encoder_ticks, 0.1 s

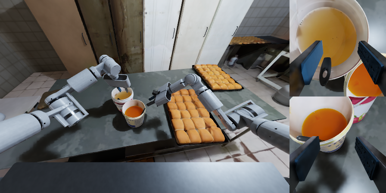R joints -36 84 57 -63 62 80 -44, 542 -37 214, 16 65 -74, 96 -28 -4, 49. L joints -152 -100 141 -54 -31 86 -37, 644 165 231, 33 -11 -94, -18 -98 5, 50. Torso joints 292. Base. Camera 60 0 752, 71 0 -71, 0 -100 0
1639,3000,2699,1328,2757,2956,1550,49,314,905,3649,1436,1698,3023,1628,50,292,0,0,2048

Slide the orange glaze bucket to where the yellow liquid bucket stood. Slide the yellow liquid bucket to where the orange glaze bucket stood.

1638,2999,2702,1332,2761,2952,1543,50,321,909,3652,1419,1705,3023,1624,50,292,0,0,2048
